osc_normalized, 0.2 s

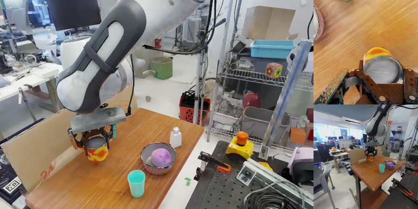R 640 97 76, 0 0 -100, 49 87 0, 65. Camera 210 416 529, 47 -73 -50, -84 -54 0

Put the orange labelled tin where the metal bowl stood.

[-0.007, -0.101, 0.000, 0.000, 0.000, 0.063, 0.44]
